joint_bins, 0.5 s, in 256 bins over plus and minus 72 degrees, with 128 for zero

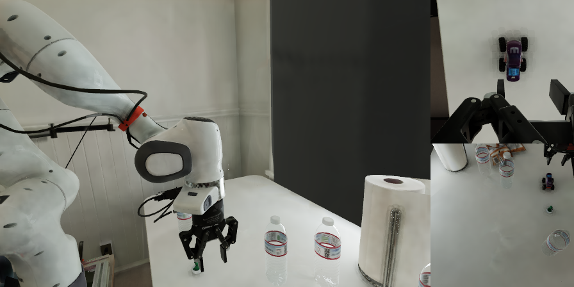R joints -10 -21 -12 -160 -7 141 76, 348 -130 148, 1 0 -100, 100 -1 1, 56. Camera 199 -548 521, 38 91 -19, 92 -40 -6

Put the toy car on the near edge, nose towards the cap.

128 128 129 128 128 128 128 160
